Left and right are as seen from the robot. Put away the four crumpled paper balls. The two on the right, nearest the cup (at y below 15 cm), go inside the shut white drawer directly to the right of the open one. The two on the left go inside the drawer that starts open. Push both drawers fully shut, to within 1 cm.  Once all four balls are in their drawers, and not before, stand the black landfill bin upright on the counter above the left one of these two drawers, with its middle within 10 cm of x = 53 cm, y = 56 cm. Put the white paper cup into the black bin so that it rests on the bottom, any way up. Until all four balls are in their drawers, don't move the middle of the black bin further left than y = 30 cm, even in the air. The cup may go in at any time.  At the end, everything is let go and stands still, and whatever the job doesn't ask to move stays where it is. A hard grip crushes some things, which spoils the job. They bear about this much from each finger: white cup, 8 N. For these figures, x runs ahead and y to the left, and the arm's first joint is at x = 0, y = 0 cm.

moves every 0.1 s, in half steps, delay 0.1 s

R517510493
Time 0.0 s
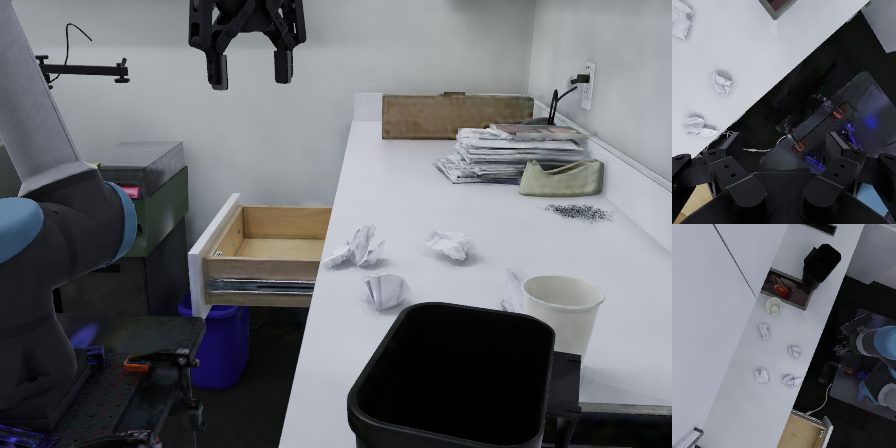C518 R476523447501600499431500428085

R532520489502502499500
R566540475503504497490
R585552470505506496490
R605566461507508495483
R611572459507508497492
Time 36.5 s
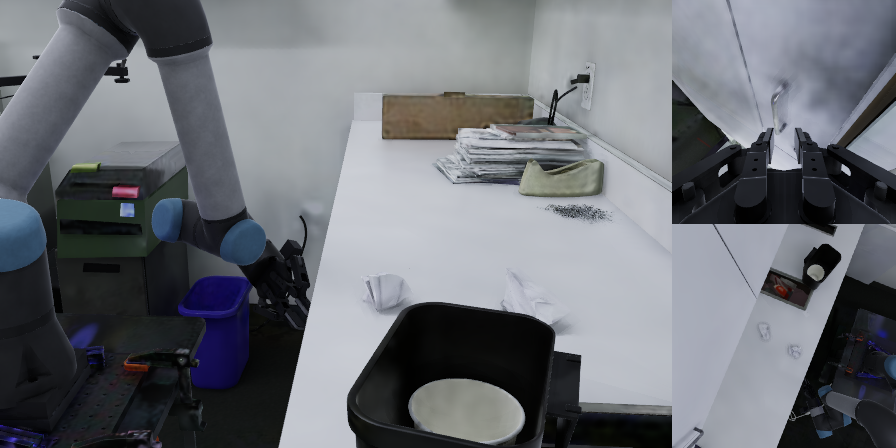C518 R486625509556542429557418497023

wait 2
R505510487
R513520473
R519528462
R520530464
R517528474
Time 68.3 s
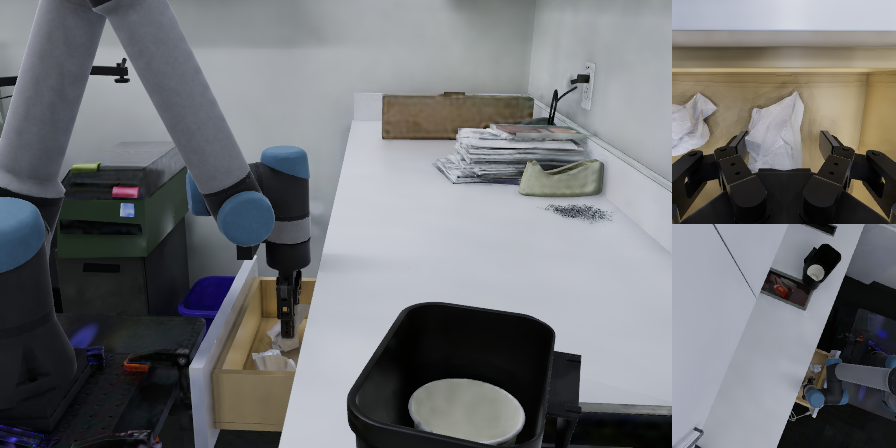C518 R480633516500600500505500600083

R497504499
hold
hold
hold
R500480500
R500456500
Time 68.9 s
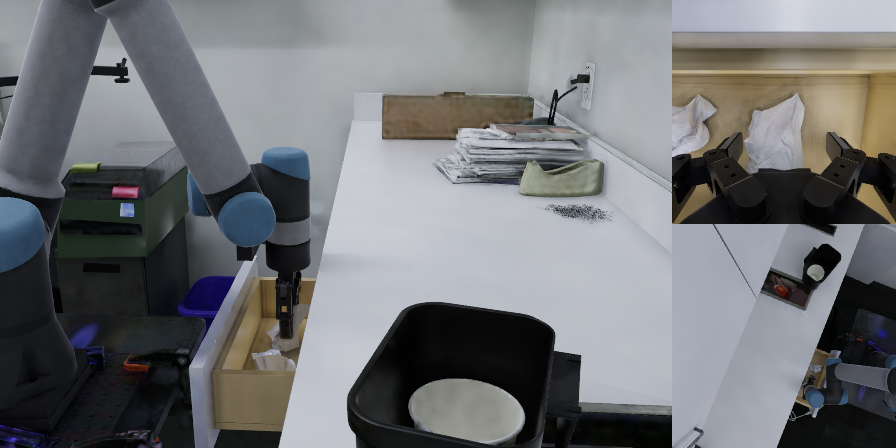C518 R479633516500600500505500600085

R502410499500500496500
R503380501500500489500
R487360512498500475500
R471360525498500464500
R429404548499500460475
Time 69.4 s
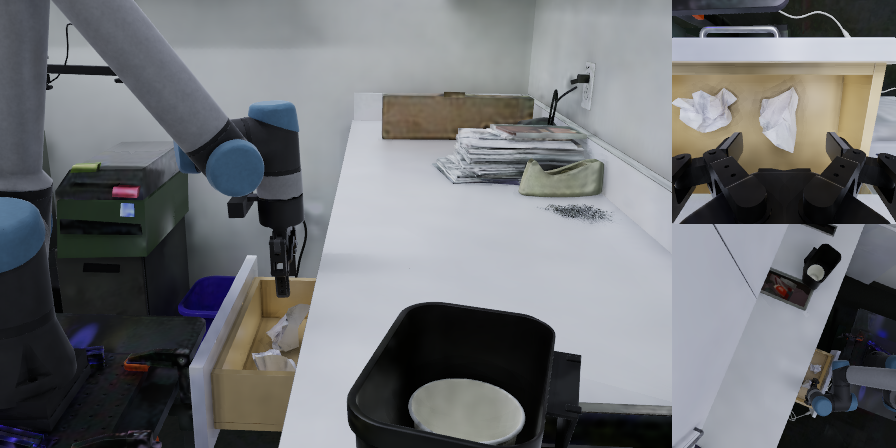C518 R477608517512599499505501600085

R400448567499500460475
R375488581498500464460
R375496581498500464473
R383524578500500463463
R391548572499500460474
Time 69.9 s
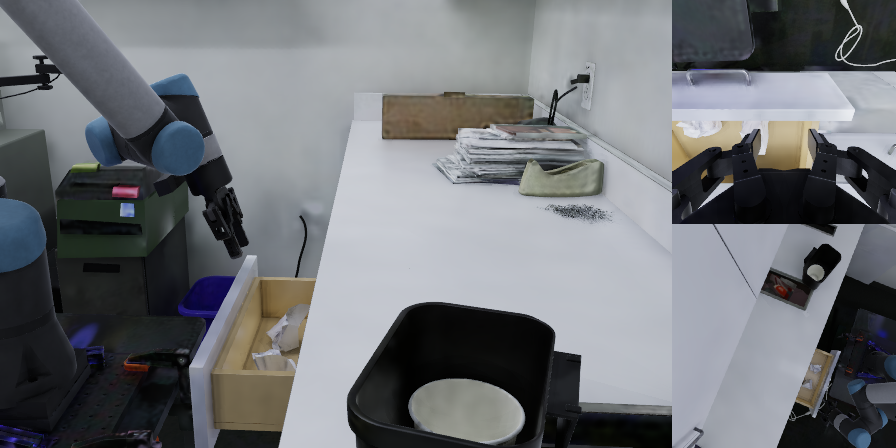C518 R452603534541591498505500600040

R433594547499500460483
R469624524498500462500
R503630503498500468500
R510612503498500473500
R528568499498500486500
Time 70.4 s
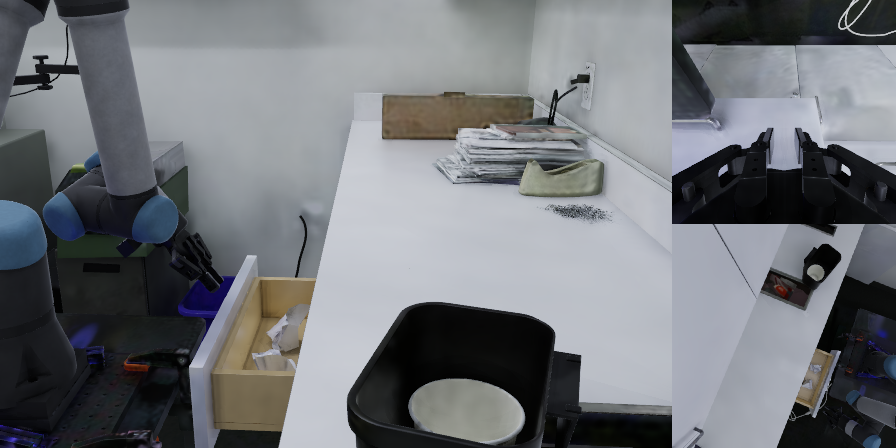C518 R444627540564576496505500600023

R540536499500500494500
R540506499
R530502499
R522500500
R522500502
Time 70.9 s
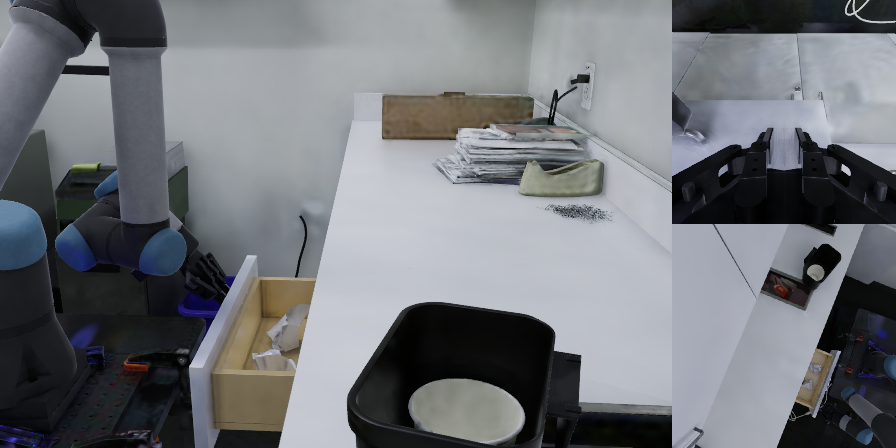C518 R451632539566575496505500600023

R524500501
R529498501
R553500498
R576500497
R602500495
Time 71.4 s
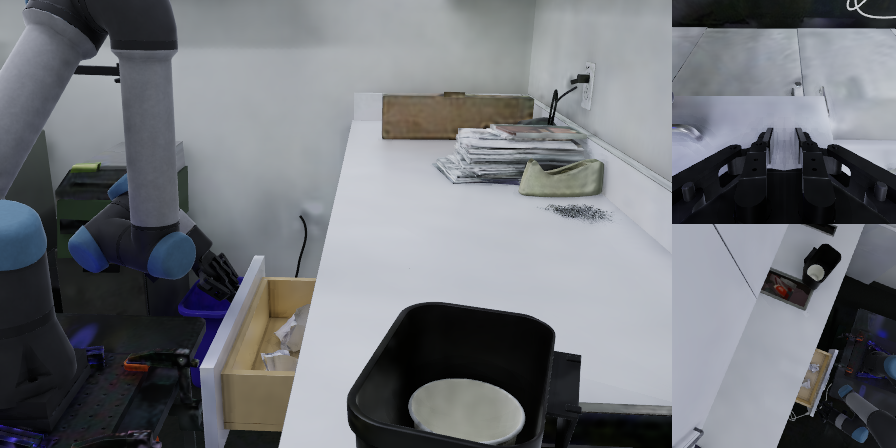C518 R461632539566575496505500600023

R611498496
R619498495
R619498495
R604500495
R587500497
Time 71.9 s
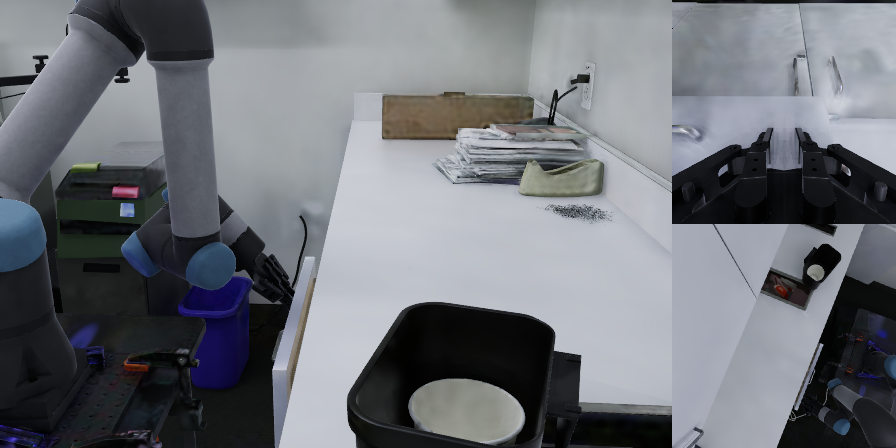C518 R486632538566575496505500600023

R562500499
R551498499
R534498499
R530500499
R515500500
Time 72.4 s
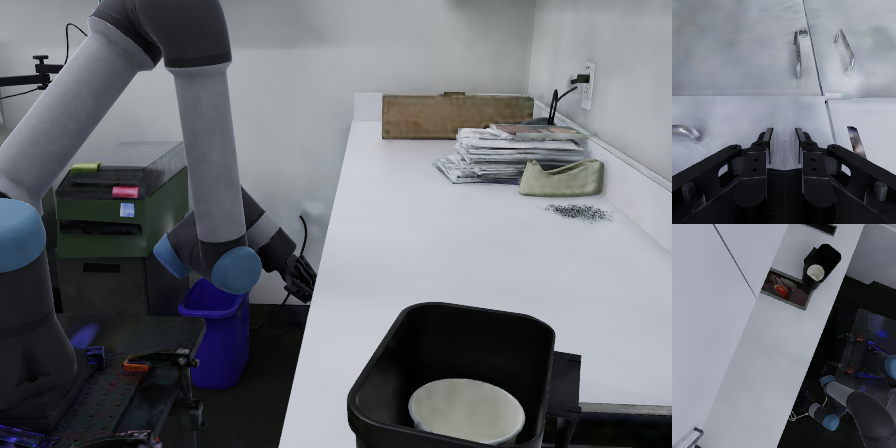C518 R496632537566575496505500600023

R508500499
hold
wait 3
R481490501
R458482504
R428448497
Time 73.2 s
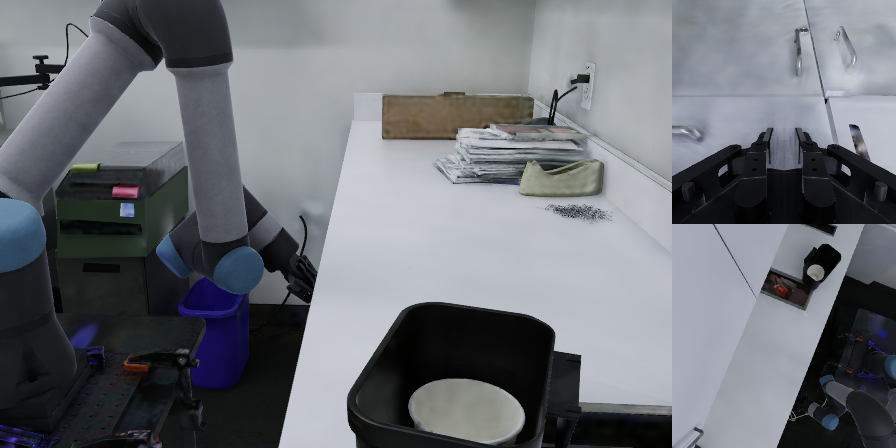C518 R494631537566575496505500600023

R411422489502502504500
R431384468501504508500
R461366453503506514500
R491354435502506516500
R495358429502508516500
